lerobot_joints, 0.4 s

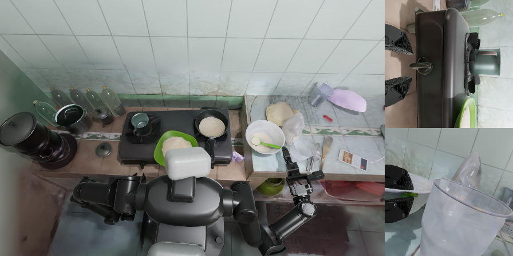R joints 22 -18 -67 -106 -116 64 -15, 355 -537 305, 97 9 -24, -20 -36 -91, 11. L joints -18 67 -115 -97 12 -63 89, 207 320 109, 97 0 -26, 0 -100 0, 38. Camera -128 -41 1395, 47 3 -88, 6 -100 0
{"right_j1.pos": 22.0, "right_j2.pos": -18.1, "right_j3.pos": -66.9, "right_j4.pos": -105.8, "right_j5.pos": -116.2, "right_j6.pos": 63.6, "right_j7.pos": -15.0, "right_grip.pos": 12, "left_j1.pos": -17.9, "left_j2.pos": 67.5, "left_j3.pos": -114.5, "left_j4.pos": -97.0, "left_j5.pos": 12.1, "left_j6.pos": -63.5, "left_j7.pos": 89.2, "left_grip.pos": 41}

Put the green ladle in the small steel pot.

{"right_j1.pos": 22.0, "right_j2.pos": -18.2, "right_j3.pos": -67.3, "right_j4.pos": -106.8, "right_j5.pos": -118.2, "right_j6.pos": 63.4, "right_j7.pos": -16.7, "right_grip.pos": 0, "left_j1.pos": -17.9, "left_j2.pos": 67.5, "left_j3.pos": -114.5, "left_j4.pos": -97.0, "left_j5.pos": 12.1, "left_j6.pos": -63.5, "left_j7.pos": 89.2, "left_grip.pos": 41}
